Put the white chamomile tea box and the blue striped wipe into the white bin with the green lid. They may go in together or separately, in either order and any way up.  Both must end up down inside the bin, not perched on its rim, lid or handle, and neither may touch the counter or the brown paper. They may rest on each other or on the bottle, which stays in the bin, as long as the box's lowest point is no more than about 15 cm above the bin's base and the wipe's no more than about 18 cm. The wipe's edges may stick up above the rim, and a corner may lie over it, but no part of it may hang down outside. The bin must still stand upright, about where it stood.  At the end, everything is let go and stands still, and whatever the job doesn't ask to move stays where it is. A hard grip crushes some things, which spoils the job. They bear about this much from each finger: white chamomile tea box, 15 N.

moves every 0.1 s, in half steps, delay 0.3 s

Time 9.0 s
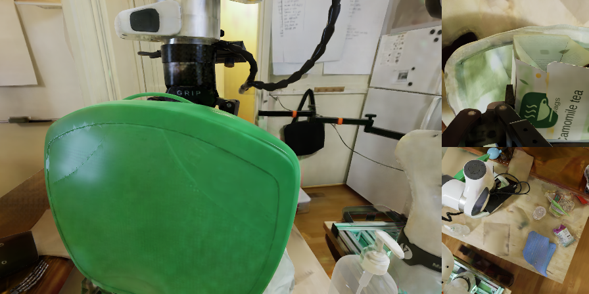C521 R491539329499600500595501467060e611469345

R500482512502498513500
R503484511500500512500
R505488507500500507500
R504494505
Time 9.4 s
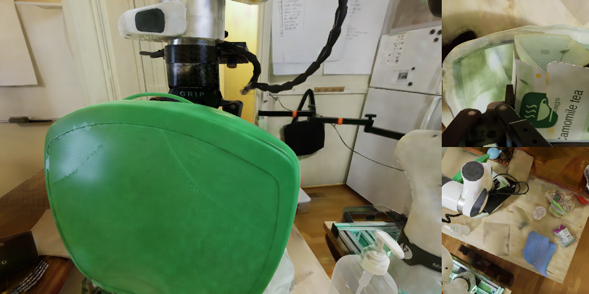C521 R491539329497600500595503469060e612469345

hold
R497504498
R494504499
R494504499
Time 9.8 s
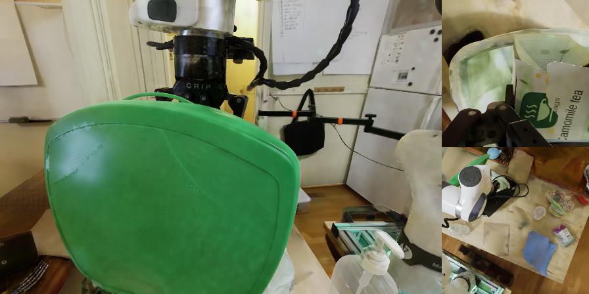C521 R492536330493600500595507469060e616468346

R493502500
R493502500
R494500499
R494500499
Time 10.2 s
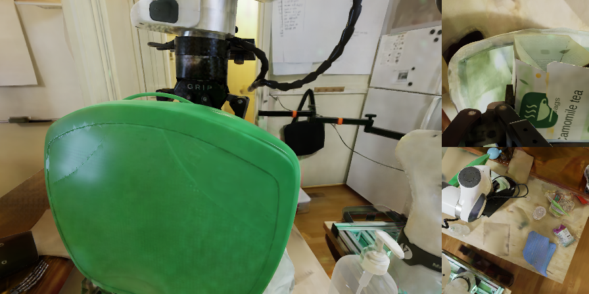C521 R492537330493600500595507469060e616468346

R494498499
R494496499
R496494500
R497496498
hold
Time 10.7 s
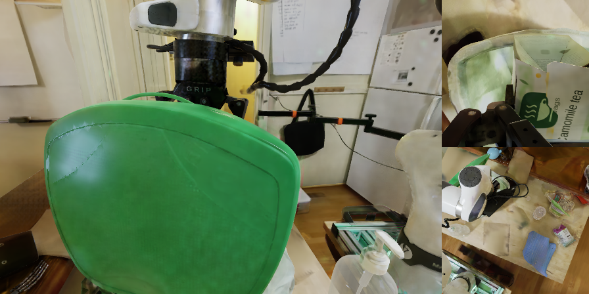C521 R492537330493600500595507469060e616468346

hold
hold
hold
R504500500
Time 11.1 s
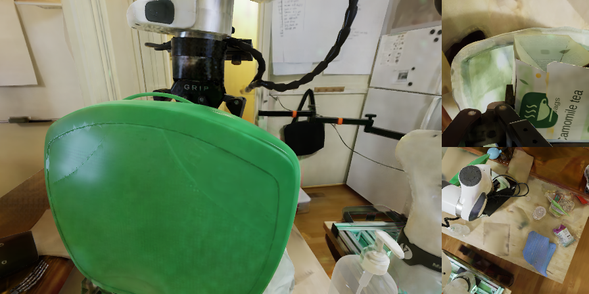C521 R491537330493600500595507469060e615468346

R477520475493500505500
R450542450487498511500
R438584443477498516500
R441620443470498520500
R459648463472498516500
R477658480479498513500
R490652494486500508500
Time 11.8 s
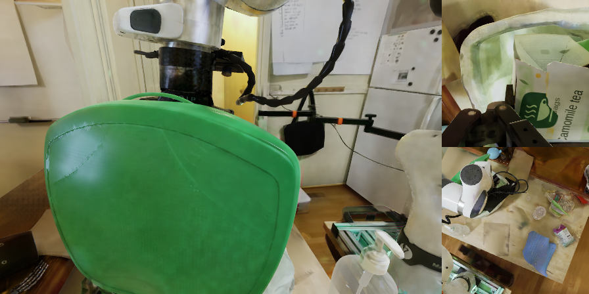C521 R484542325487599495595511469060e612469345

R492642498490500506500
R495618497493500505500
R495598497494500503500
R497560498494502503500
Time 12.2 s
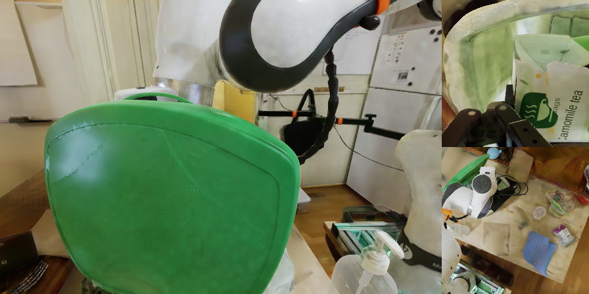C521 R479565321483598487594513470060e605470344

R499530497495502504500
R501508498495502504500
R501500498494502506500
R501498498494502506500
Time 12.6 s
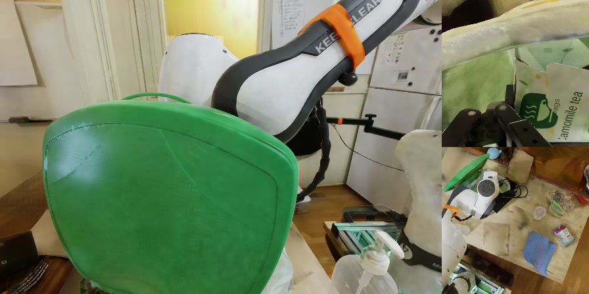C521 R478580321483598486595512470060e599472342

R501498498494502506500
R504500500
R506498501
R509498501
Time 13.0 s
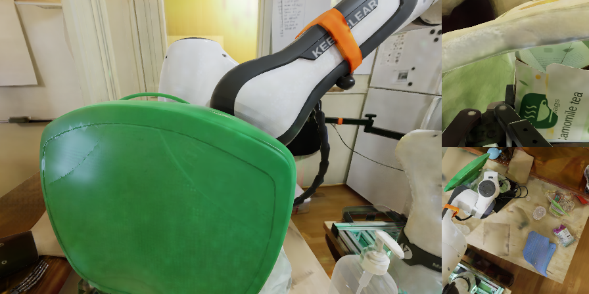C521 R477580320482597486594512469060e599472342

R507496500
R507496500
R505498499
R505500499
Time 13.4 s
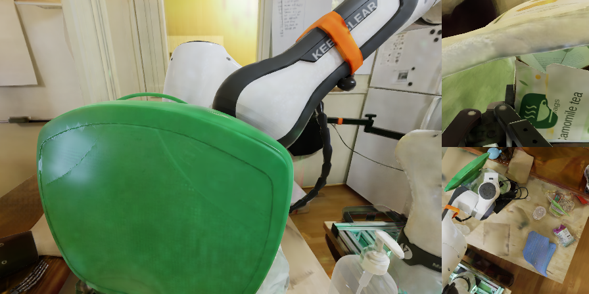C521 R477580321480597484594514468060e599472342

R503502499
hold
hold
hold
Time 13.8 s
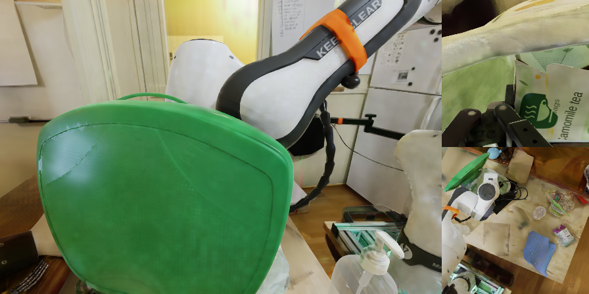C521 R478580321480597484594514468060e600472342

R500502500501498498516
R500502500501498498516
R500502500501500498513
hold
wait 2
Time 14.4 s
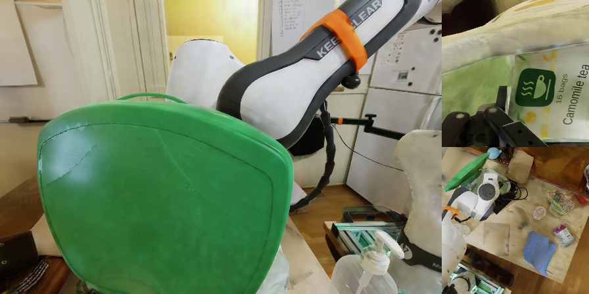C521 R478580321480597484594514469074e600472342

hold
hold
hold
hold
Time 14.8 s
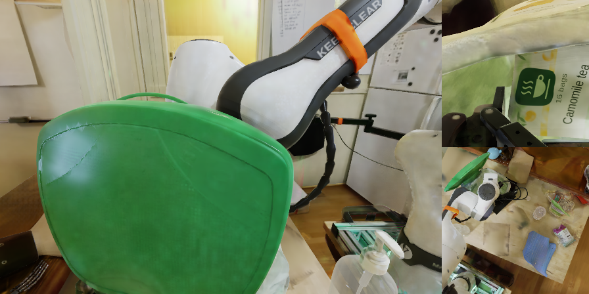C521 R478580321480597484594514469076e600472342

hold
R502456504
R509412508
R518360517
R526322527
R543322562502506501500
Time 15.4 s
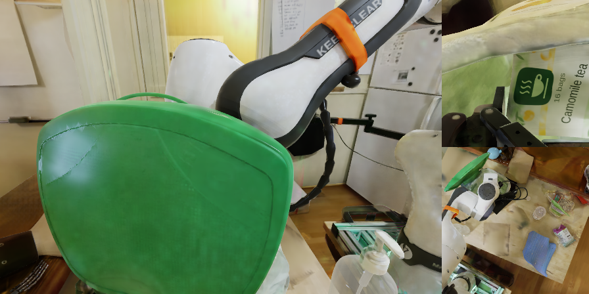C521 R478579320481597484594513469076e601471343

R555338592503514499500
R568394634503532495500
R573442660503546490500
R578482672504560486500
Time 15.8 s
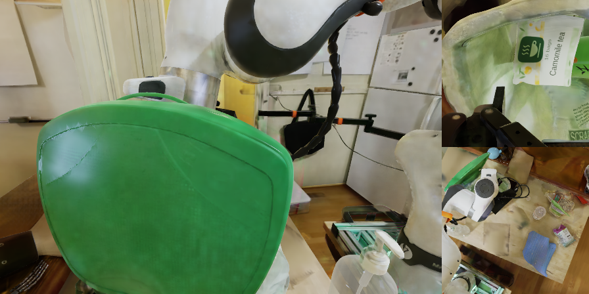C521 R481556324481597483594512468076e610469346

R581506674505570484500
R583522671506576482500
R584530667506580482500
R581542663506582482500
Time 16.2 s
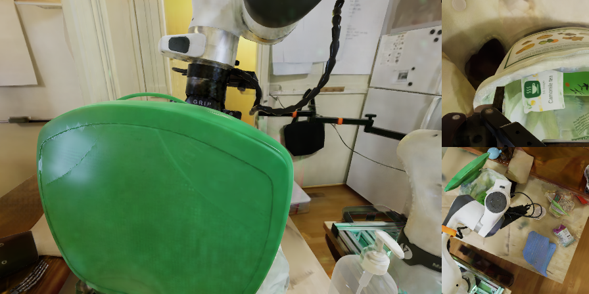C521 R490545347483598488585508447076e621468350

R581554660506584482500
R576570655506580482500
R575582650506574482500
R564590637504562486500
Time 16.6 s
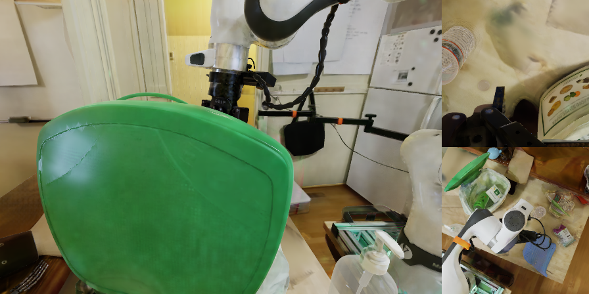C521 R501549373490599495557501418076e625468351

R552596625504552489500
R537590604506534494500
R527584589506520497500
R513558558506510501500
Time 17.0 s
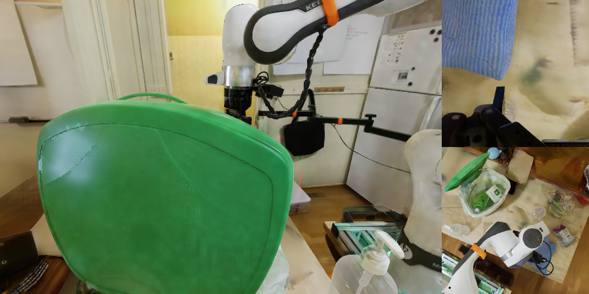C521 R513560395498600497524498403076e623468353

R503532534505504503500
R497514517507500504500
R494504510506498506500
R495502509506498506500
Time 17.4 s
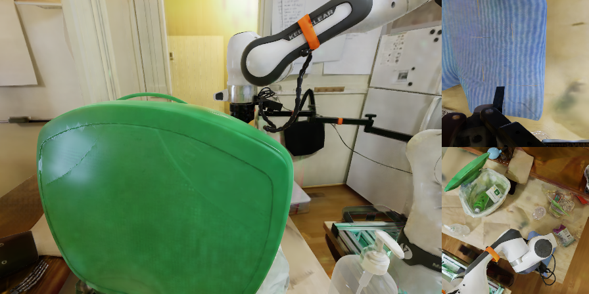C521 R518571407502600497511497401076e618468354

R495502509507498504500
R499504506
R501502503
hold
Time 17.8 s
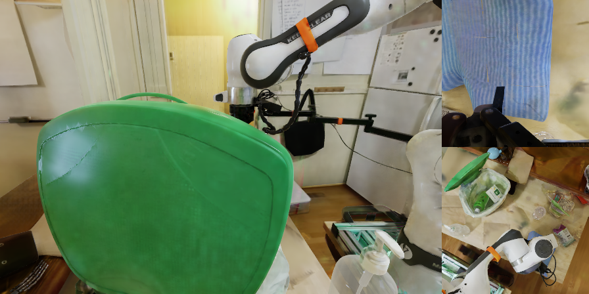C521 R517572408501600498511498401076e618469355

R504498498
R504496498
R504496498
hold
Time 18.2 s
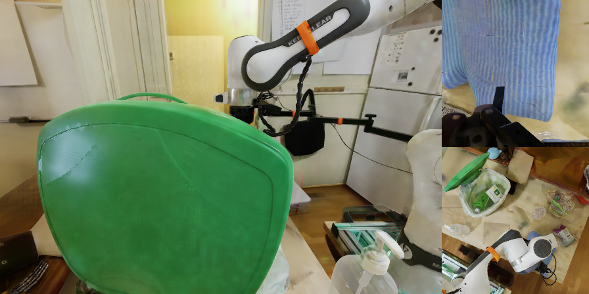C521 R517573408500600500512500401076e618469355

hold
hold
hold
hold
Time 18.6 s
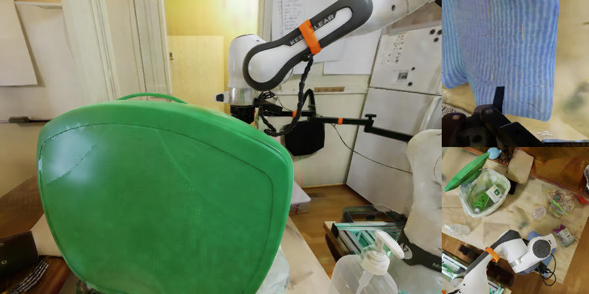C521 R517572408500600500512500401076e619468354

R500530500498500499512
R503556499498500499512
R504582498498500499509
R503598499
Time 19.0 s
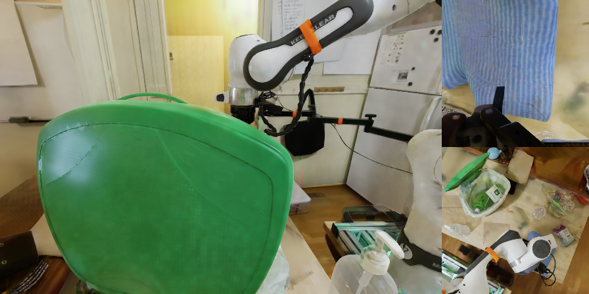C521 R518572408500600500511500401078e618468354

R500604500
R497604501
R494602499
R493600496
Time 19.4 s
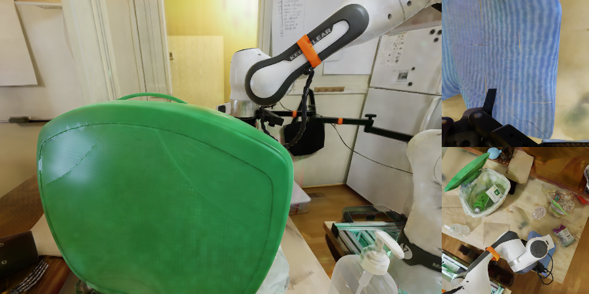C521 R519582407501600501512501401088e616469355

R492600493
R491598492
R490590490
R490580490
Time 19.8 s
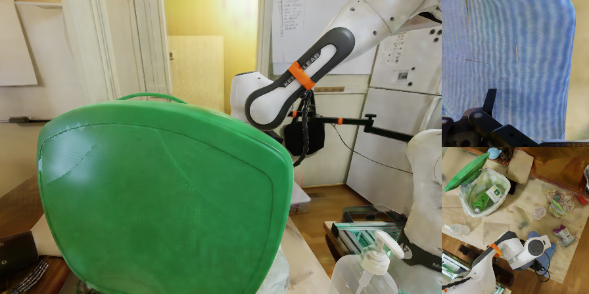C521 R520596407501600502511502401088e609470356

R488554493
R488532497
R487516499
R487508499
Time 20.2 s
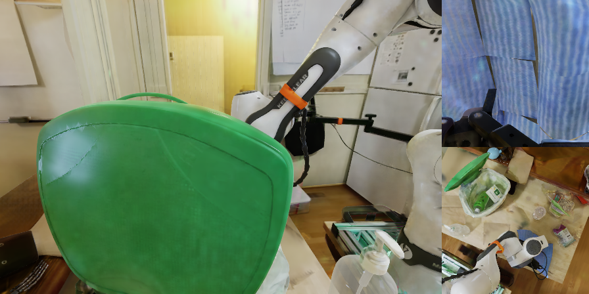C521 R520609405501600501511501401088e602472357

R487506499
R490506501
R491504504
R494504506
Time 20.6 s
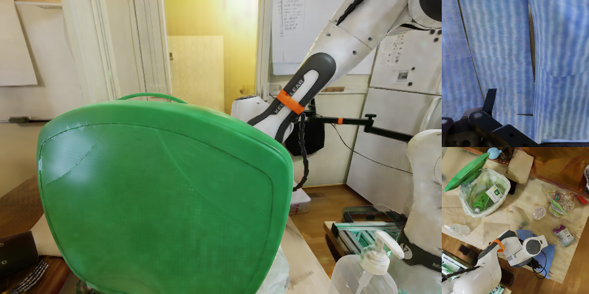C521 R520611405501600501511500401088e599473357

R496502507
R499500506
hold
hold
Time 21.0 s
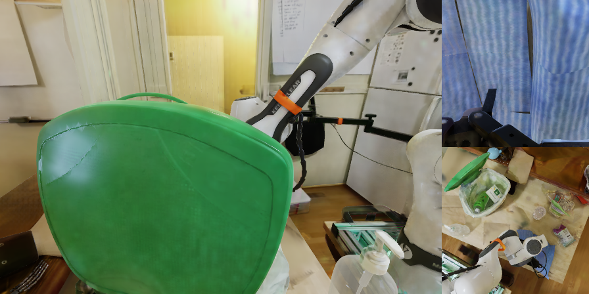C521 R519612404500600499512499401088e598473357

hold
hold
hold
hold
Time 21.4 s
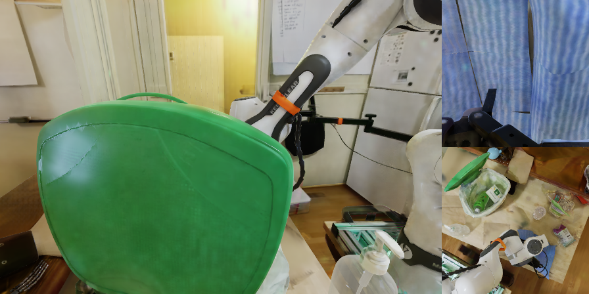C521 R519612405500600500512500401088e598473357

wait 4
R502498497500500500460
R502498497500500500460
R502498497500500500460
R503498499500500500460
R503498499500500500460
R503498499500500500460
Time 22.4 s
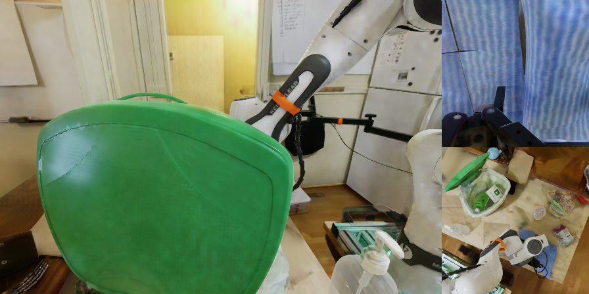C521 R519612405500600500512500401070e598473357

R503500499500500500460
R504502498500500500462
R505506496500500500472
R507510495499498497482
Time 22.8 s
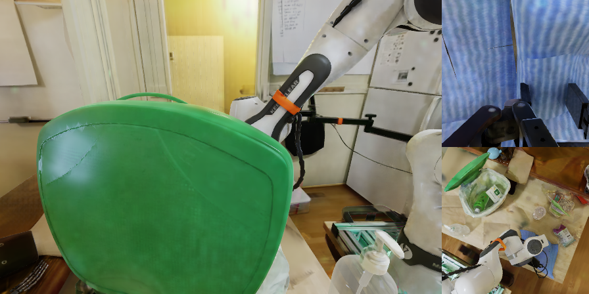C521 R518611405500600500511500401033e598473357

R508514493499498497487
R508514493499498497488
R508514493499500497489
R507512495499500497489
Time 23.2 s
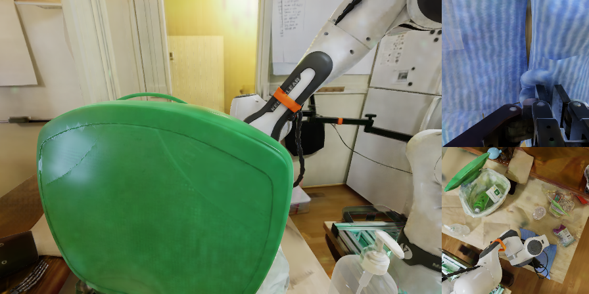C521 R518610406499600500511500401012e599473357

R507512495
R507512495
R507512495
R507512495
R507480495
R507450495
R507396495
R503344499
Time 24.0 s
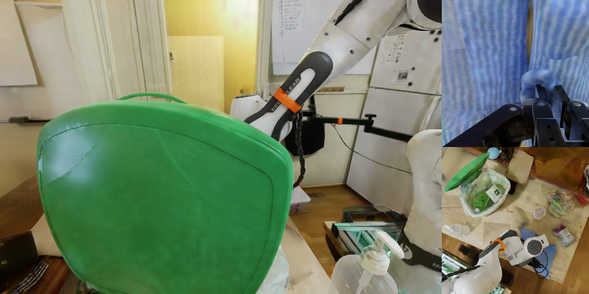C521 R518610406499600500512500401011e600473357

R494302506
R492280509
R496274511504504505490
R498280511505504503490
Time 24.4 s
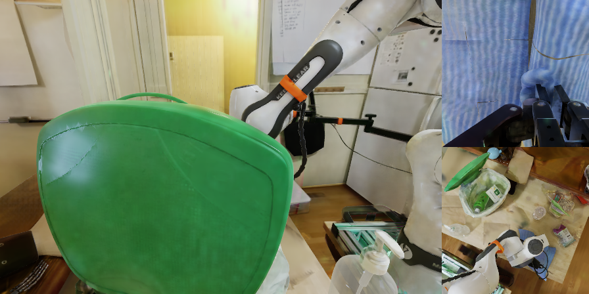C521 R520600404502600498513498401011e606471356

R498284511501506503490
R497288510498508503490
R494290510490514506490
R491290508483518506490
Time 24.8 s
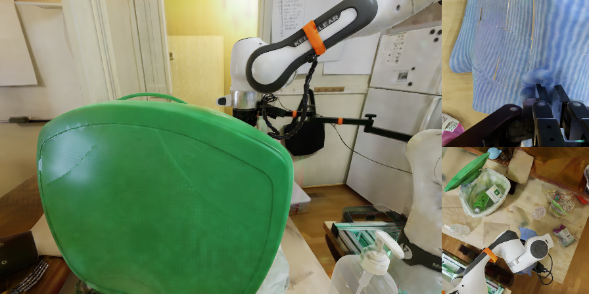C521 R519571404500600497513497401011e621468354

R487290502474522508490
R484290500469526510490
R473300475465528512490
R461312452463530511490
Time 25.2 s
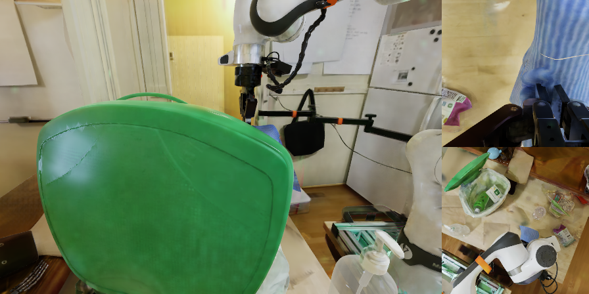C521 R520542403498600491509491401011e627468353

R443352411462530510490
R431386379460530509490
R423428354458530508490
R423456337458530508490
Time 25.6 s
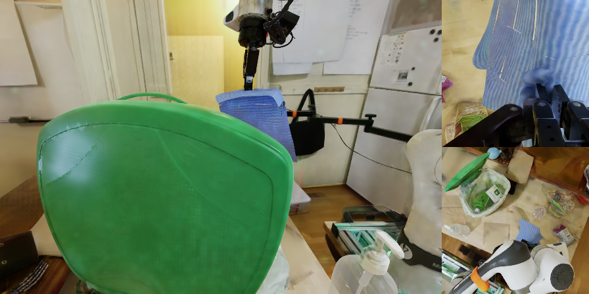C521 R519515397490596473498473404011e627468354

R426474332459530511490
R428484329460532514490
R435486328461532515490
R444484326462532513490
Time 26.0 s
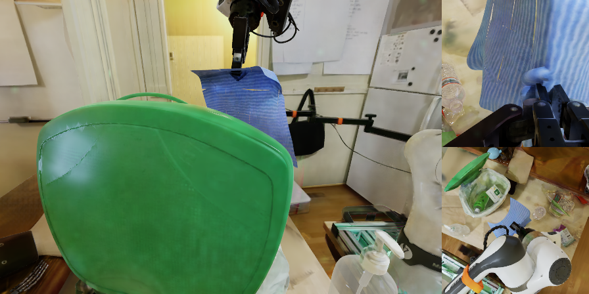C521 R508505375482587455488453413011e626468354

R449482336468530511490
R452484347471526511490
R459484372476522509490
R464484394482520508490
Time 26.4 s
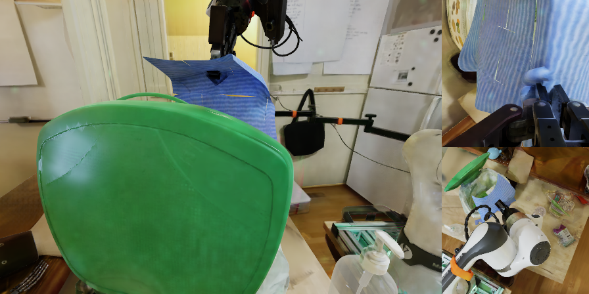C521 R497505348472577442481437425011e629468352

R476482438487516506490
R487480471493512505490
R493478496495510504490
R495476504497510505490
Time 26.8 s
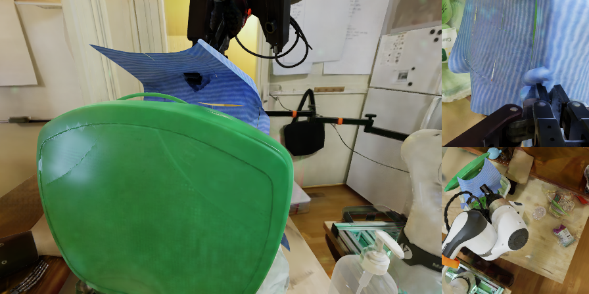C521 R491505328466569437478429434010e632468350

R495476504497508505490
R495478504497508505490
R498482503498506503490
R499488502
